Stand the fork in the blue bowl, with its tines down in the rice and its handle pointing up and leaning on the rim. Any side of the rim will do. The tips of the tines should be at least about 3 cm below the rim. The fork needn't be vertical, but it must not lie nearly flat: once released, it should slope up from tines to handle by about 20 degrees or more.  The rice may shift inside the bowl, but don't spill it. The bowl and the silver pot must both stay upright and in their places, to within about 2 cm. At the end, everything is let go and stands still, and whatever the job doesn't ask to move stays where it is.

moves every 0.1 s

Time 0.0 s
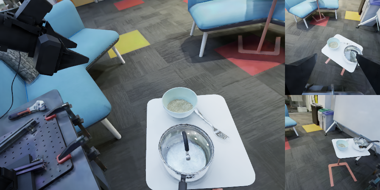C544 R457544341563567540554500416087

R509509502498497500500
R519517504495494499500
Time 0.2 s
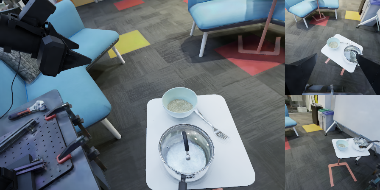C544 R459547342562568540555499417086

R532531506492489498500
R540539508490487498500
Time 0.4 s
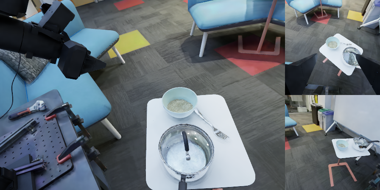C544 R466553343559570541562494422086

R546545509489485498500
R548545510488484498500
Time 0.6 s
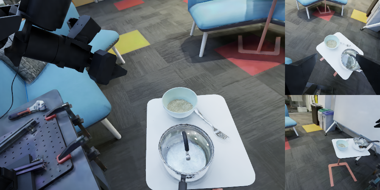C544 R475563344555572541570488429086

R549546509488484497500
R550546509488484497500
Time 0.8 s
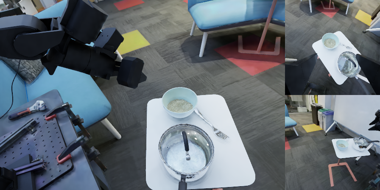C544 R485573346551575542577481439086

R549547509488484497500
R548546509488483498500
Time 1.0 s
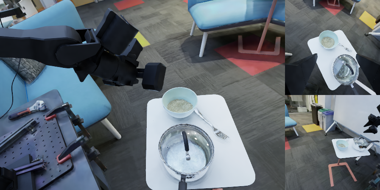C544 R494582347547578541583476450086

R548547509488484498500
R549546509488484498500
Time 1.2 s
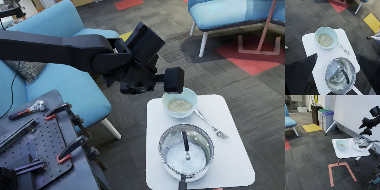C544 R504592349543581540588472462086

R545542508489485498500
R540538507490486498500
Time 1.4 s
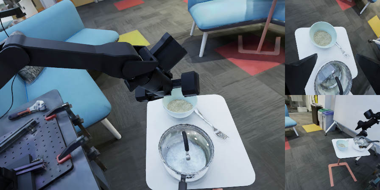C544 R513601350539583539591469474086

R530529506492490498500
R523522504494492498500
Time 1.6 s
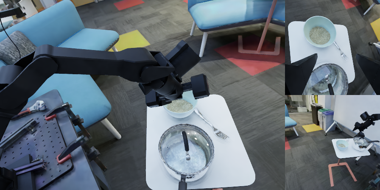C544 R518607351537585537593467482086

R516514503496495499500
R511509502497496499500
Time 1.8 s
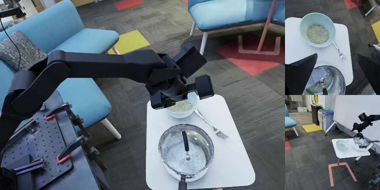C544 R521610351536586537593466486086

R505504501
R501501501
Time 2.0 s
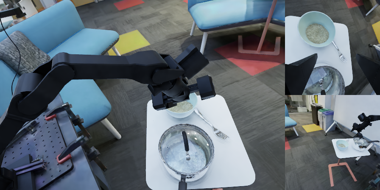C544 R522610351536586536593466487086

R500500500
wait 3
R507508502497500496500
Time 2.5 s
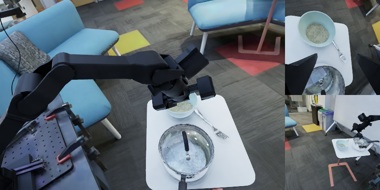C544 R522611351537586536593465487086

R514516504493500491500
R521527507489501485500
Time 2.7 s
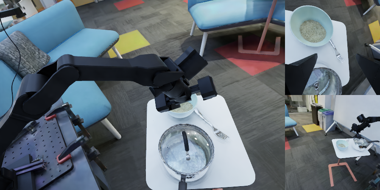C544 R525615352543585531590458490086

R525535509487501483500
R522537508489499485500
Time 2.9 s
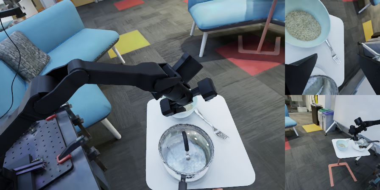C544 R530622354553582524585447494086

R517534508491498488500
R509526507495498493500
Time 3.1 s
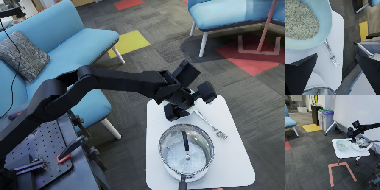C544 R533629355558579520581441499086

R505521506498498496500
R501510507
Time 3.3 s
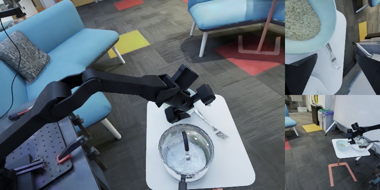C544 R533633356559578520580439501086

R500503508
R499499508
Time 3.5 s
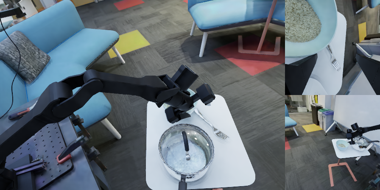C544 R533633358560578521579439501086

R499499508
R499500507
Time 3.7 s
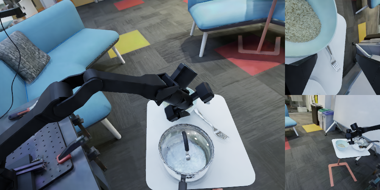C544 R533633359560578521579439501086

R500500505
R499501504
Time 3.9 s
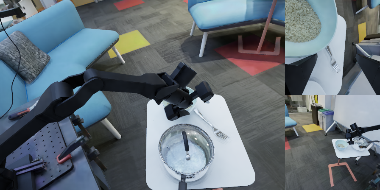C544 R533633360560578520579439501086

R500500503
R499501502
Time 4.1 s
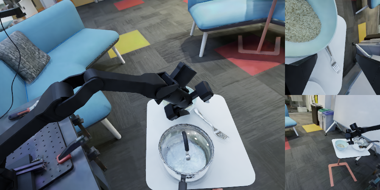C544 R533633361560578520579439501086

hold
hold
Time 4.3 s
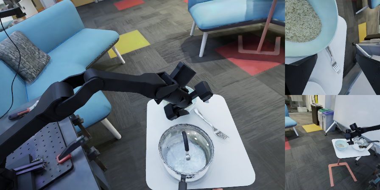C544 R533633361560578520579439502086

hold
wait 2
R510499494499500497500
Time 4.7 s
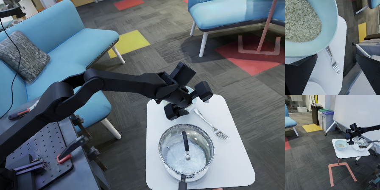C544 R533633361560577521579439501086

R518499489497500495500
R523499487497501491500
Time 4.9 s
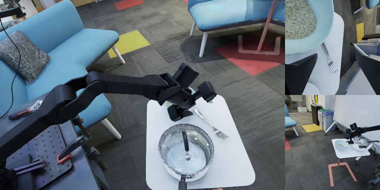C544 R537633358563575519576435502086

R523501488497502488500
R518503494499502488500
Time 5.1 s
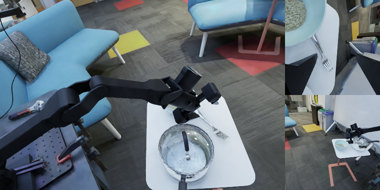C544 R542633356570569517570429503086

R515504497501502489500
R512506498502501491500
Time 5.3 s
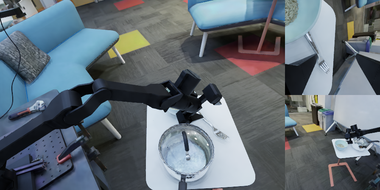C544 R545634356575564517565424501086

R511507499503500491500
R509508500504500491500
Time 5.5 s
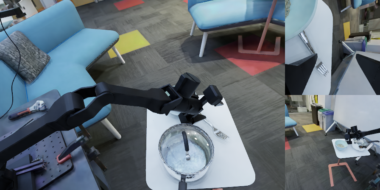C544 R547635356579559518560420500086

R509509501505500491500
R509510500505500492500
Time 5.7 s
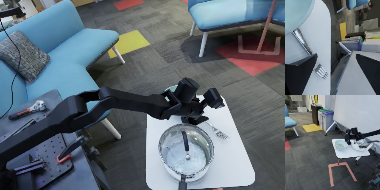C544 R549637356582553520554416497086

R508510501504500493500
R504506500502500496500
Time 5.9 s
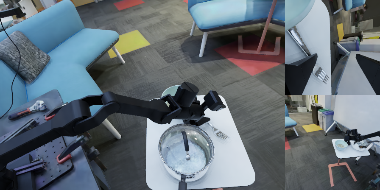C544 R550639356585549521551414495086

R501503500
hold
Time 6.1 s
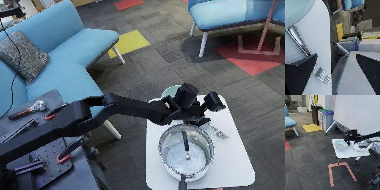C544 R550640356585548521550414495086

hold
hold
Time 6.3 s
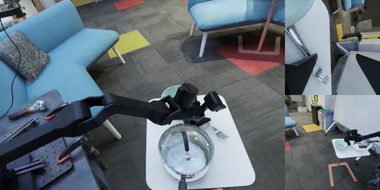C544 R550639356585548521550414495086

hold
R500504498499498501500
R500507499498497501500
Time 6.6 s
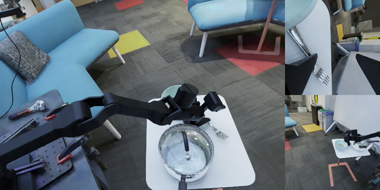C544 R550640356584549523551414496086

R500508500
R500507500
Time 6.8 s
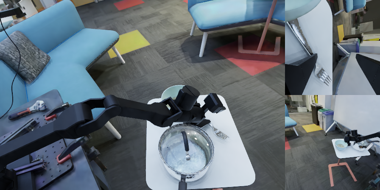C544 R550642356584549523551414497086

R500505500
R500505500
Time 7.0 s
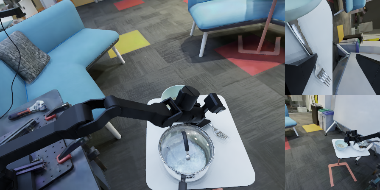C544 R550642356584549523551414497086

R499504499501501501500
R498503498501503502500
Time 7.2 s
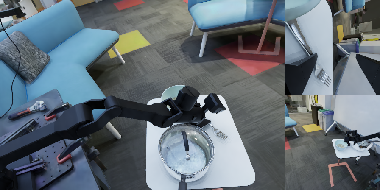C544 R550642356584549523551414496086

R496504498502505504500
R495504497502507506500
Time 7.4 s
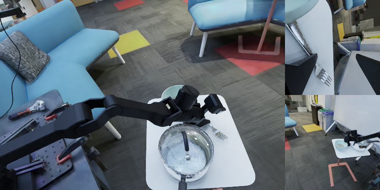C544 R550642355584551520553415493086

R493504495504509506500
R492504494505510506500
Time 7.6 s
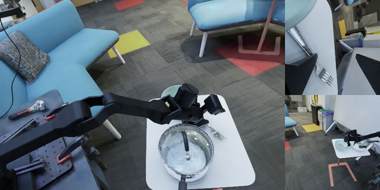C544 R549642355583553516555418487086

R490505492506511505500
R489504493506511503500
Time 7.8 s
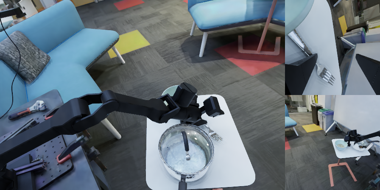C544 R547642353583555512556420479086

R488505493506510501500
R489504494505508500500
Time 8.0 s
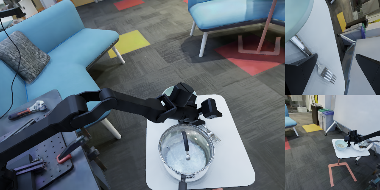C544 R545642352584554508554420472086

R491504496504506500500
R493504497503504500500
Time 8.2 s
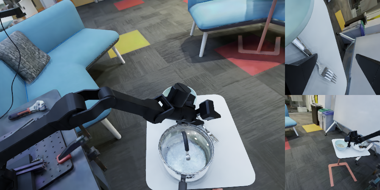C544 R543642352585553506552421468086

R495504498
R498503498
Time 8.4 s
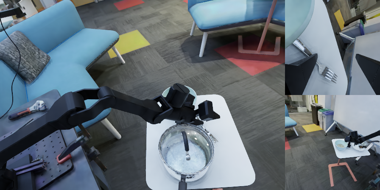C544 R543642351585552506551421467086

R498504499
R499503499
R499503499
R499503499
R499503499
R499502500
hold
R499502500
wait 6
R500496499498500500500
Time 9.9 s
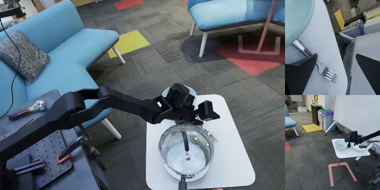C544 R543642351585553506551421467086

R500492500497500500500
R502491498490497499500
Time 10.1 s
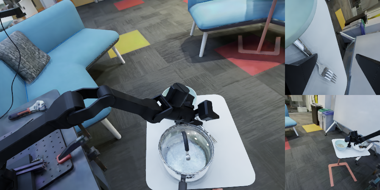C544 R542642351584554504553420471086

R504490497483494499500
R504494498485495499500
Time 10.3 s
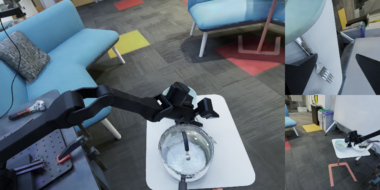C544 R542642350583555502555418484086

R505497499491497498500
R504500500496499498500
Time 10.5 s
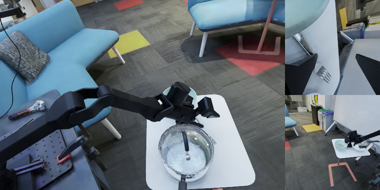C544 R543642350584555501555417489086

R503501501
R503499502501499498500
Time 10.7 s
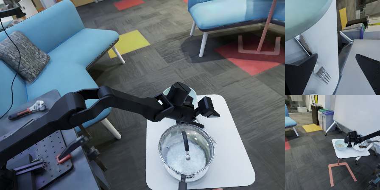C544 R543643350584554500554416490086

R503498503503498499500
R504497506504495499500
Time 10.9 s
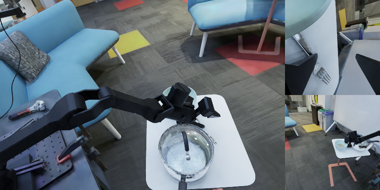C544 R544643350584554503554416489086

R505496510505493498500
R505496514504489498500
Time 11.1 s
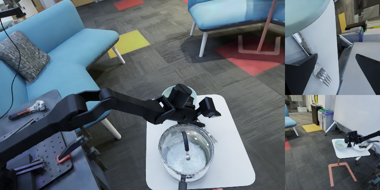C544 R544643352584553509554416489085

R506495517503486498500
R504496519501484498500
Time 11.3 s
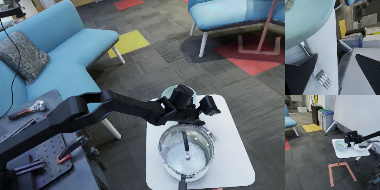C544 R545643355583552518554416493085

R501497519499485498500
R494497515497486499500
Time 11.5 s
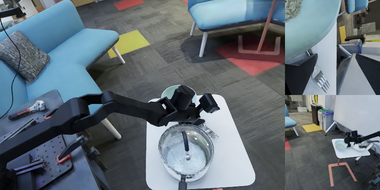C544 R545643358581552526554416499085

R488498511497487499500
R486498506497490500500
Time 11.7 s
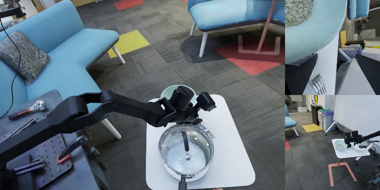C544 R542643360579553532554416506085

R486499502496493501500
R488498500497497502500
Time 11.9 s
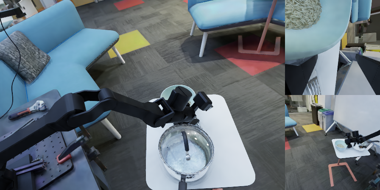C544 R539643360576555534555417510085

R489500499497501502500
R492498498498504502500
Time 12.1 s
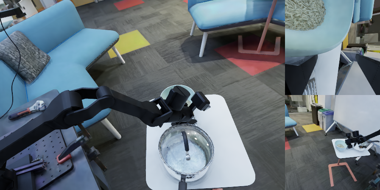C544 R537643360576557532557418511085

R494499498498506503500
R497498499499504502500
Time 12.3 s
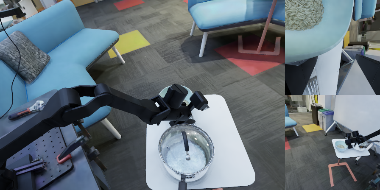C544 R536643360576559529559420510085

R499498500
R501498500
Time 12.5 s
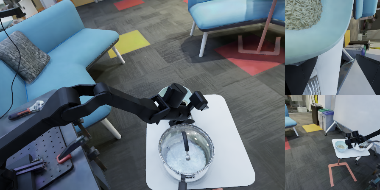C544 R536643360576559528559420510085

R501498499
R501497500
hold
R501498500
R501498500
R501498500
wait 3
R499495498500500503495
